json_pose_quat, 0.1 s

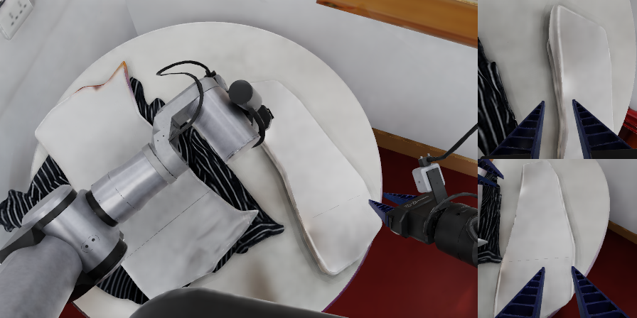R 405 -248 89, 45 57 -68, 57 -77 -28, 40. L 504 33 90, 40 -12 -91, 56 -75 34, 40. Camera 143 -7 906, 34 6 -94, 18 -98 0
{"right": {"position": [0.405, -0.248, 0.089], "rotation": [0.240, -0.886, -0.235, -0.319], "gripper": 0.040}, "left": {"position": [0.504, 0.033, 0.090], "rotation": [0.125, 0.920, 0.328, 0.174], "gripper": 0.040}}

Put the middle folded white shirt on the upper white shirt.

{"right": {"position": [0.407, -0.252, 0.088], "rotation": [0.241, -0.886, -0.234, -0.319]}, "left": {"position": [0.507, 0.027, 0.087], "rotation": [0.124, 0.920, 0.327, 0.175], "gripper": 0.041}}
